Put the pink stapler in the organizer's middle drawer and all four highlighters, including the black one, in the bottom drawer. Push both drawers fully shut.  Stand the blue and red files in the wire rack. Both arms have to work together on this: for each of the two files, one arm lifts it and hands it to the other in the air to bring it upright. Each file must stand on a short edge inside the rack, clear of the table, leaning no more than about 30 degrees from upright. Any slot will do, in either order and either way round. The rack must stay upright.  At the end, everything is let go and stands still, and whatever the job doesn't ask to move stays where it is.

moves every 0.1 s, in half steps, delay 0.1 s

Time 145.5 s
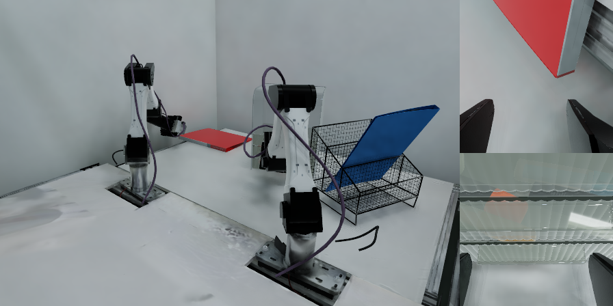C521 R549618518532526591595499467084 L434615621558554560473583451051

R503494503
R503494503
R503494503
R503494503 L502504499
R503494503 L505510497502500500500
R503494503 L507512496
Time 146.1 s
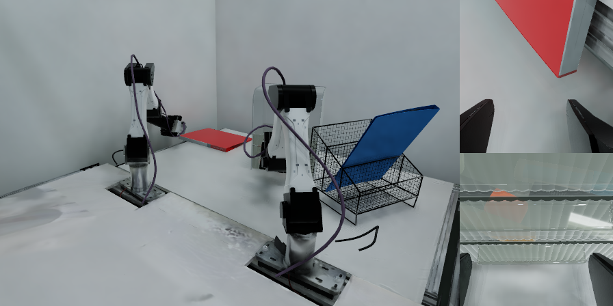C521 R549618518532526591595499467084 L434615621558554561473583452051

R503494503 L510514494501500502500
R503494503 L512514495
R503494503 L511512496501500504500
R503494503 L513512497
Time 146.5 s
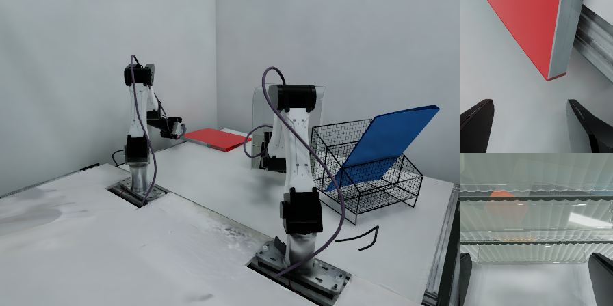C521 R549618518532526591595499467084 L434617619558554561473584452051

R503494503 L515512497503498507500
R503494503 L515514497503498507500
R503494503 L513516497502496509500
R503494503 L510514500502496509500
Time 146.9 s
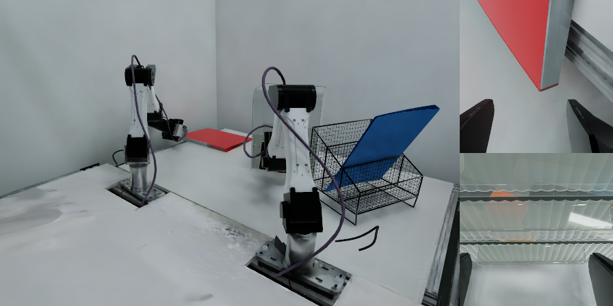C521 R549618518532526591595499467084 L436619618559554561472584453051

R503494503 L508514500502496509500
R503494503 L508514500500496508500
R503494503 L509516498500496508500
R503494503 L506516499500496508500
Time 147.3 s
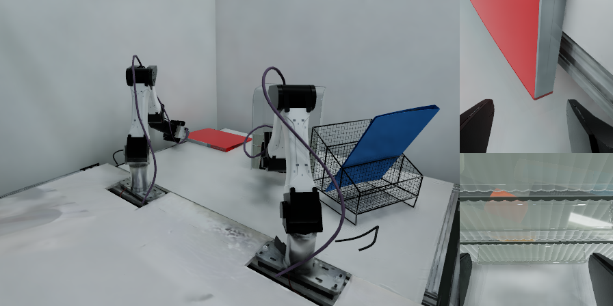C521 R549618518532526591595499467084 L437621617557555561470583453051

R503494503 L506518499501496506500
R503494503 L504520501501496506500
R503494503 L501518502503496507500
R503494503 L501520504501496504500
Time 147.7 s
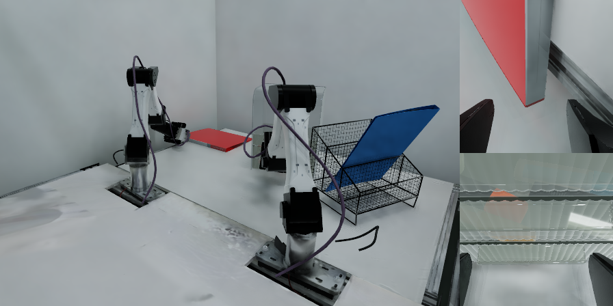C521 R549618518532526591595499467084 L438623617557555561470583453051

R503494503 L501518504503496505500
R503494503 L501516506
R503494503 L501518504
R503494503 L501518504
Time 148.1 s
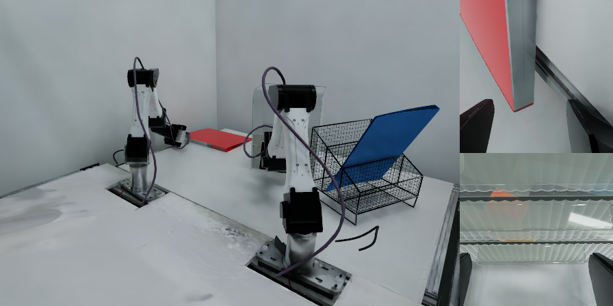C521 R549618518532526591595499467084 L438625617556555562469583454051

R503494503 L501522502
R503494503 L500500500500500500500
R503494503 L500500500500500500500
R503494503
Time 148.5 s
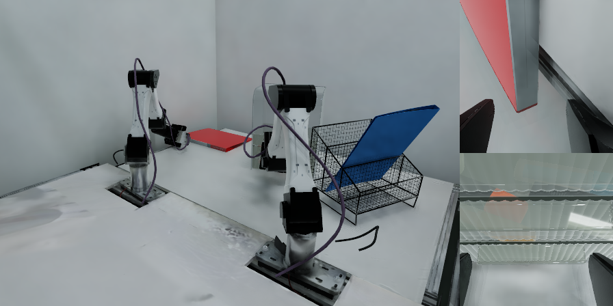C521 R549618518532526591595499467084 L438625618556553563469584456050

R503494503 L505502497
R503494503 L511502505
R503494503 L520502513
R503494503 L524502520496500501500
R503494503 L527502527
R503494503 L531502532496498501500
R503494503 L527504533493496503500
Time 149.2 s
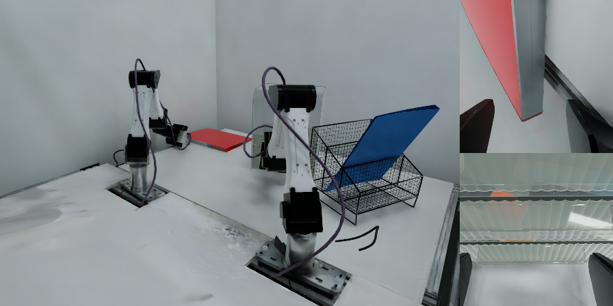C521 R549618518532526591595499467084 L441625619557553562468585457050

R503494503 L523504532491494502500
R503494503 L521504534491492502500
R503494503 L521504532491492502500
R503494503 L521506532491492502500
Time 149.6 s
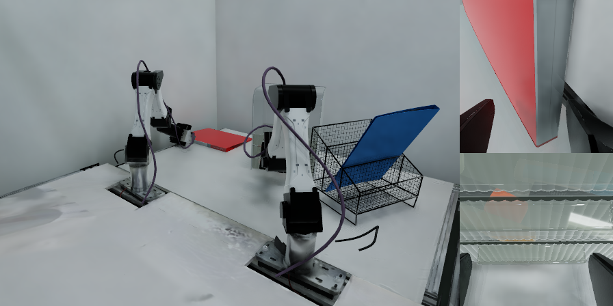C521 R549618518532526591595499467084 L445625623558553562467584457050

R503494503 L517506531491492502500
R503494503 L514506528491490502500
R503494503 L509506521491492502500
R503494503 L507506514491492502500
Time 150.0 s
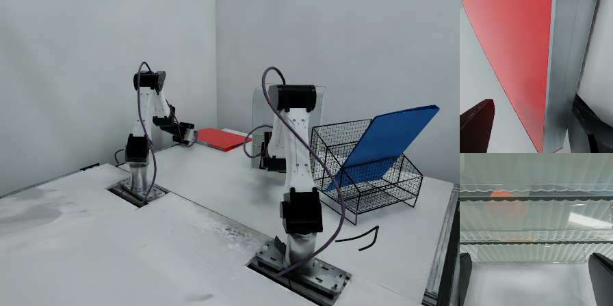C521 R549618518532526591595499467084 L447625626557554562467584456050

R503494503 L505504512496494501460
R503494503 L505500512498494500460
R503494503 L505492514503494497461
R503494503 L507486512507496496475
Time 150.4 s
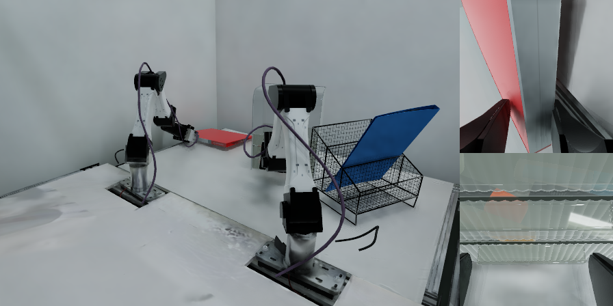C521 R549618518532526591595499467084 L447625627557555562467584456027

R503494503 L507486512508496494475
R503494503 L508486508508498492476
R501494502 L508490502509498490477
R501494502 L508492500509498488477
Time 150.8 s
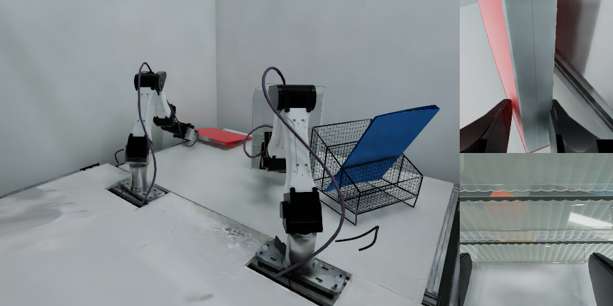C521 R549618518532526591595499467084 L448622629557550565468587462024

R496492489 L509482498515498481478
R491490475 L511472498522500476490
R482484455 L511458496529500472490
R472480434 L511446498534500471490
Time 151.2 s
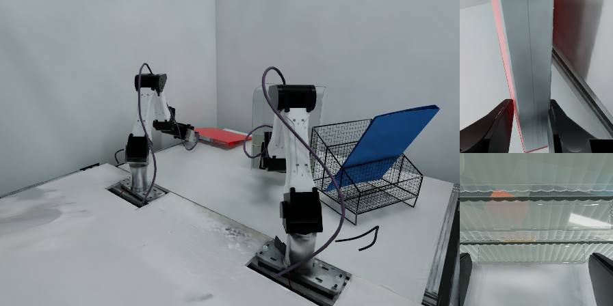C521 R549617518532525591595499467084 L449621627561540569474592470021

R462454434501500504500 L515426497534500471490
R451422447506500510500 L519410496536500471482
R448376461511502521500 L527390490531500472483
R449360457511504531500 L535376484527498472484
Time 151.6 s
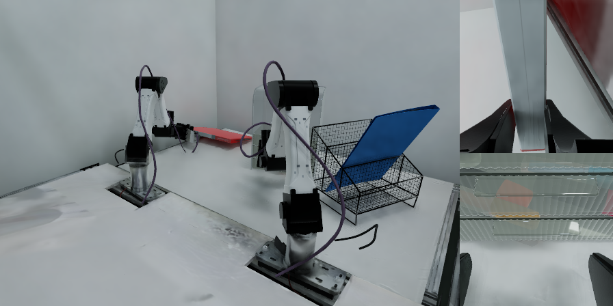C521 R545609512531522593595501468084 L450616626564526572483596480017

R460354452508506543500 L541352475515494461485
R470356452506506551500 L550312471512490449485
R487360460505506559500 L551274469507484434490
R496362466505506565500 L543260467504480423490
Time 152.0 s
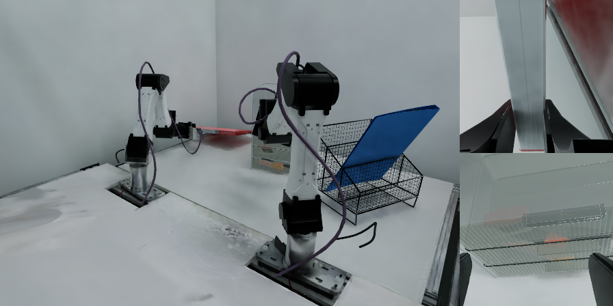C521 R539574510529510595591527469084 L458607618566519572500597475016

R505368468502502568500 L539272458501480418490
R515374471501502572500 L539294448497482419490
R514376477503496575500 L544314434498488430490
R508374481505492575500 L550322426504492439490
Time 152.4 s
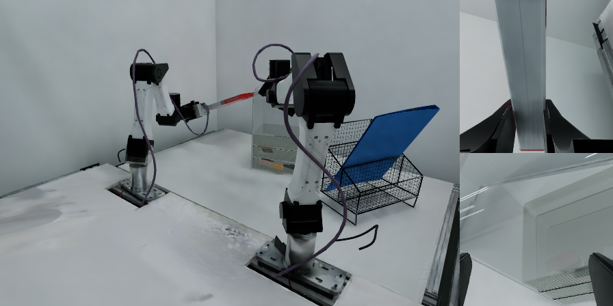C521 R543547509530506595580554472084 L465584611566503575527592472016

R497378497507488574500 L554330418511498451490
R489380514510484570500 L555340414515500462490
R473406535508480562500 L557354409521504472490
R466442558502478554500 L556362404523504481490
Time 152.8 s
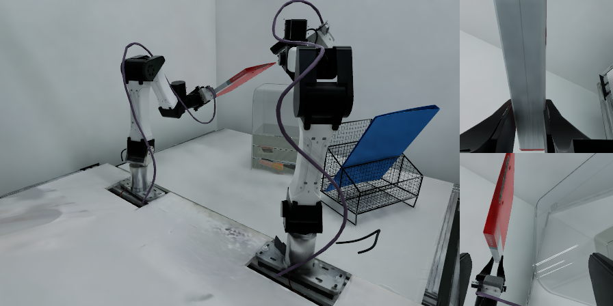C521 R547517510527498596560579485084 L476565598569490572541587472016

R461492559490478541500 L554370402528506486490
R462514549487480530500 L552374401529506490490
R469526526487486522500 L544384410531506497490
R475522509488490516500 L538398418529504499490
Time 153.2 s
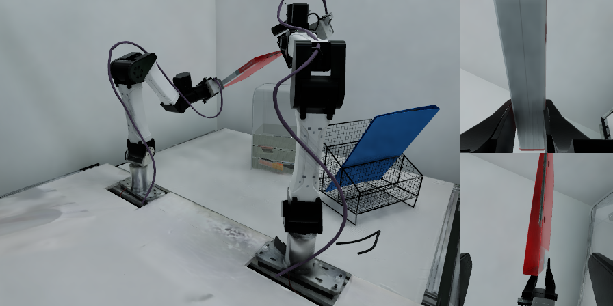C521 R544508520520497598547588493084 L489552582576482563541588476016

R480522499489492512500 L523414438527500500490
R482522498489494510500 L515430452522496501490
R484526498490494508500 L503440470519494498490
R484530498488496507500 L494444480515492495490
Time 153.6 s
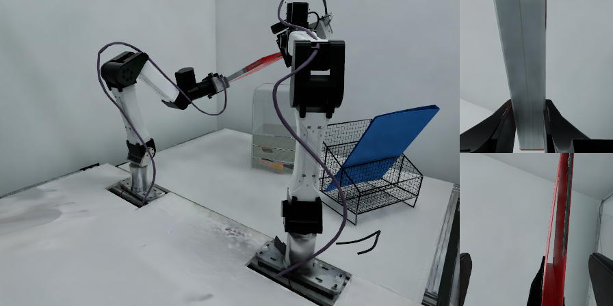C521 R544507521518498598545589494084 L496546571582481555534592480016

R484530498488496505500 L486442489514490491490
R484528498488496505500 L483440492513490489490
R486530499488496505500 L481436493513490487490
R486530499488496505500 L481436493514490485490
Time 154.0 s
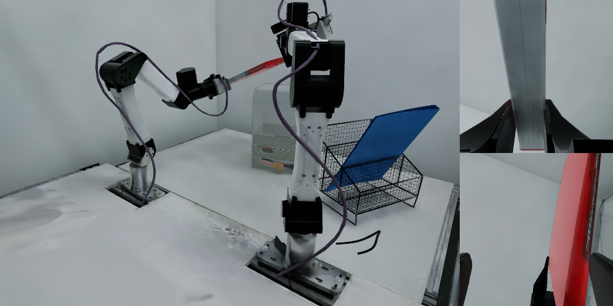C521 R544507521518498598544589494084 L498547570582484554531593481016

R484530498488496505500 L481434493514490485490
R484528498488496505500 L481434493514490485490
R486528499488496505500 L481434493512492484490
R486528499488496505500 L483434492512492482490
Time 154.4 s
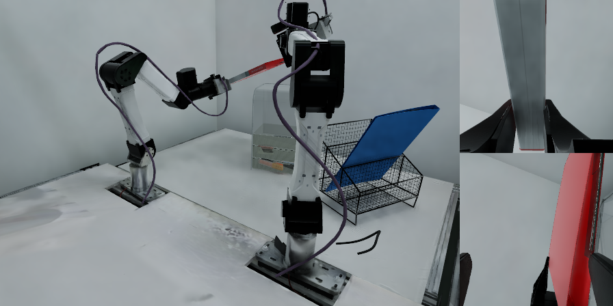C521 R544507521518498598544589494084 L497547570582484555530594482016

R484528498488496505500 L483434492512492482490
R484528498488496505500 L483432494512492482490
R484528498488496505500 L481432493512492482490
R484528496488496505500 L481432493512492482490
R484528496488496505500 L481432493512492482490
R486526497490496506500 L481432493512492482490
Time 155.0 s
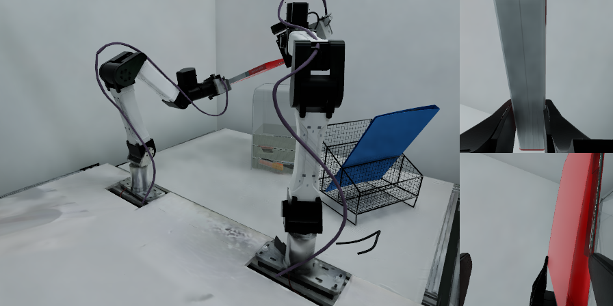C521 R544508521518499598544589493084 L498547570582485555530594481016

R488522497493496504500 L481432493512492482490
R488520497493496504500 L483436494512492484490
R488520497493496504500 L489448495510494486490
R486520499493496504500 L496464499507496489490
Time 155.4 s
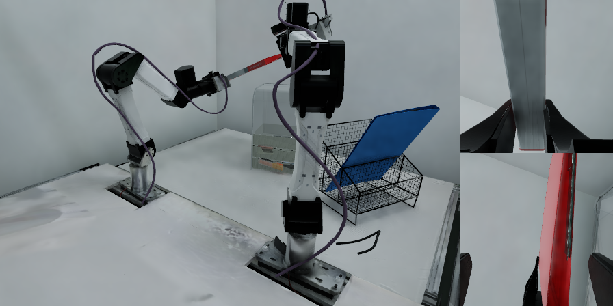C521 R544508521518500598544590492084 L496542569580480556533593485016

R486520499493496504500 L500476502504498493490
R486520499493496504500 L501480502503500495490
R488520497493496504500 L501480502503500495490
R488520497493496504500 L501480502503500495490
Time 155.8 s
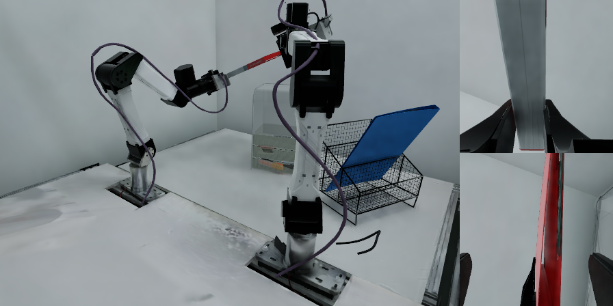C521 R544508521518500598543590492084 L495541569579479557535593486016

R488520497493496503500 L501480502503500495490
R490518498493496503500 L501480502503500495490
R490518498493496503500 L501480502503500495490
R490516498493498503500 L501480502503500495490
R490516498495498503500 L501480502503500495490
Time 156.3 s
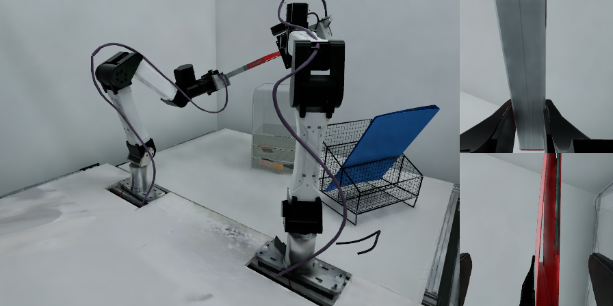C521 R543509521517501598543590492084 L495541569579478557535593487016

R490514498 L501482502503500495490
R492514498 L502490500
R492514498
R492514498 L503508503
